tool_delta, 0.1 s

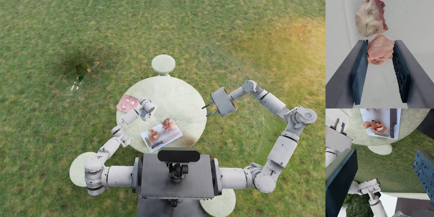R 269 1011 550, -68 72 -11, 40 24 -89, 51. L -147 1329 683, 5 99 13, 36 -14 92, 21. Camera 1355, -2 87 50, 100 2 0

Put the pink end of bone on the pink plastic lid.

R500500500500500500499 L501501488499500500493
